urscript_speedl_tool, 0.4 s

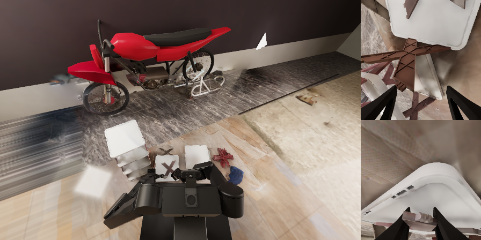R -28 1390 457, -26 91 33, -66 8 -75, 32. L -231 1248 409, -17 82 55, 3 56 -83, 69. Camera 1420, 2 77 64, 100 -2 0

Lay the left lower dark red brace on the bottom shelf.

speedl(in_tool([0.001, 0.001, -0.001, 0.00, 0.00, 0.00]), a=5) # right
rq_move(255) # right
speedl(in_tool([0.002, 0.003, 0.002, -0.02, 0.00, 0.01]), a=5) # left
rq_move(76) # left
